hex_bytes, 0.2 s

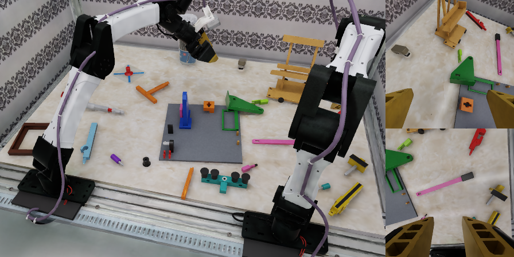R 337 548 650, -1 96 29, 91 13 -39, 34. L 58 571 931, 77 64 1, 14 -15 -98, 92. Camera 755, 0 70 71, 100 1 0

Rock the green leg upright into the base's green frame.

7B47C278C80084C70E9F275586B9347947EC819011
